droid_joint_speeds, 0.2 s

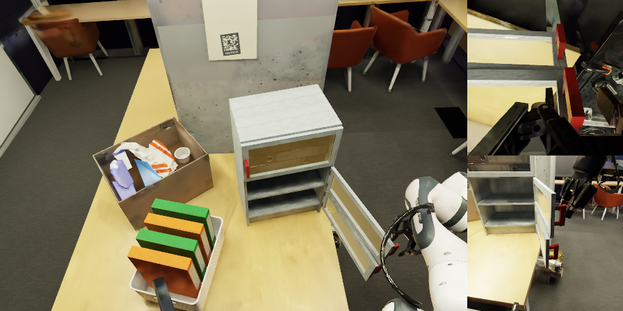R joints -47 25 20 -85 6 89 -143, 533 -248 322, -18 36 -91, -90 -43 0, 50. Camera 5 207 1389, 66 10 -74, 7 -99 -7

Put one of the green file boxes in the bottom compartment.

[0.01, 0.03, -0.01, 0.08, -0.01, -0.04, 0.00, 0.43]
